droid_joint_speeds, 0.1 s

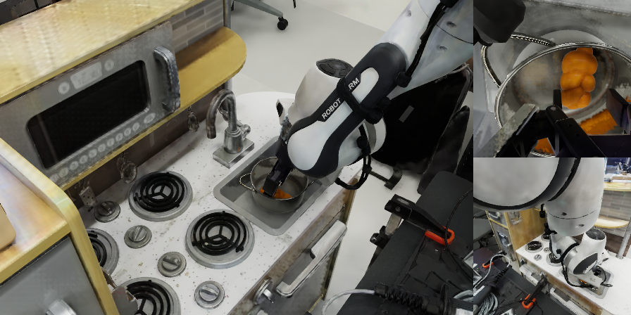R joints -33 72 15 -93 -17 173 -23, 628 -160 41, 22 11 -97, -18 98 7, 51. Camera 241 400 804, 47 -53 -70, -75 -67 0

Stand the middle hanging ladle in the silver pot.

[-0.03, -0.18, 0.02, -0.18, 0.00, 0.00, 0.02, 0.42]
